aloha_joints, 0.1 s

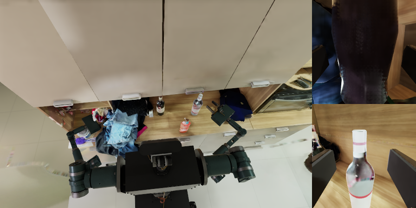R joints -97 98 148 -111 92 92 -80, 465 -429 268, 82 57 -1, 57 -82 1, 56. L joints 60 78 -118 -43 108 -83 103, 540 431 77, 52 -81 -25, 84 54 0, 79. Camera -135 19 1393, 50 -3 -86, -10 -99 -2
[1.041, 1.364, -2.061, -0.757, 1.886, -1.442, 1.797, 0.99, -1.696, 1.708, 2.582, -1.929, 1.608, 1.613, -1.399, 0.70]

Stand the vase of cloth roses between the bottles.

[1.037, 1.365, -2.060, -0.751, 1.887, -1.442, 1.802, 1.00, -1.696, 1.705, 2.581, -1.914, 1.609, 1.612, -1.409, 0.70]
